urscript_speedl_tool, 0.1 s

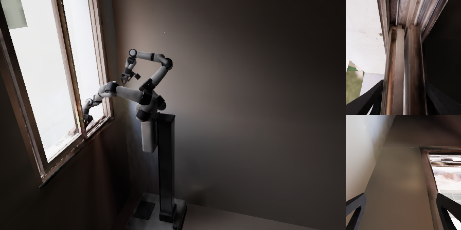R -394 675 1933, -29 95 12, -27 5 -96, 89. L -664 881 1534, -10 76 -64, 99 2 -14, 49. Camera 1017, 0 45 89, 100 0 0

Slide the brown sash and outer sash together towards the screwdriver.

speedl(in_tool([0.000, 0.000, 0.000, 0.00, 0.00, 0.00]), a=5) # right
rq_move(3) # right
speedl(in_tool([0.043, 0.008, -0.033, 0.00, 0.01, 0.05]), a=5) # left
rq_move(178) # left
